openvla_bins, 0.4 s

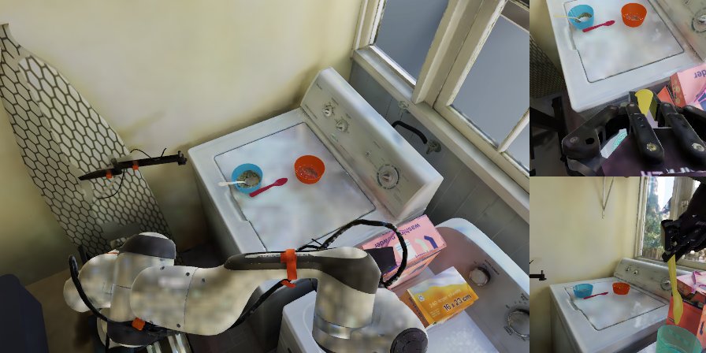R 193 224 917, -9 -13 99, 99 -9 8, 21. Camera 1178, 0 -60 -80

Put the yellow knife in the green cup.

128 144 143 136 128 128 1
